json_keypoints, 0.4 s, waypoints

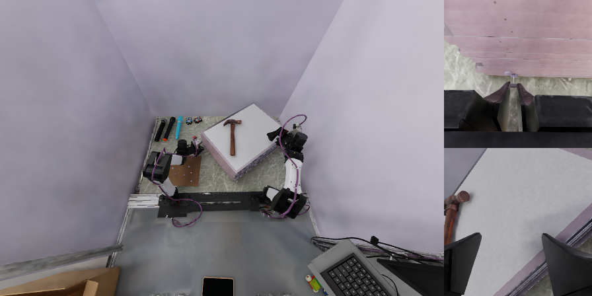R 341 -351 252, 93 15 -33, -4 -85 -52, 87. L 367 132 56, 57 -75 -34, -80 -60 -1, 10. Camera -170 18 977, 51 -3 -86, -2 -100 3
{"right": {"points": [229.6, -369.3, 291.1, 343.6, -305.3, 279.7, 339.4, -396.2, 224.3]}, "left": {"points": [299.1, 222.4, 96.8, 355.2, 123.3, 56.1, 379.1, 141.3, 56.3]}}

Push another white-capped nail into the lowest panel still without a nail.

{"right": {"points": [229.6, -369.4, 291.3, 343.7, -305.2, 280.0, 339.5, -396.2, 224.6]}, "left": {"points": [304.5, 218.3, 98.6, 363.8, 121.0, 59.3, 382.2, 134.7, 59.7]}}
